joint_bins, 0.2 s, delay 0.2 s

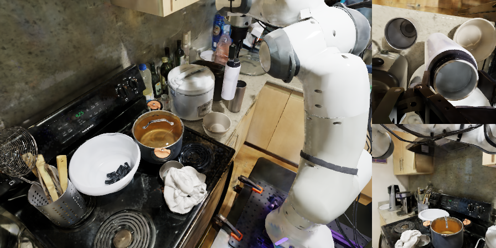R joints -21 26 -32 -82 15 100 -63, 467 -478 309, -2 1 -100, -12 99 2, 60. Camera 158 415 806, 38 -59 -71, -84 -55 0

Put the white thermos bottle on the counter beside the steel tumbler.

128 134 132 117 131 145 126 65
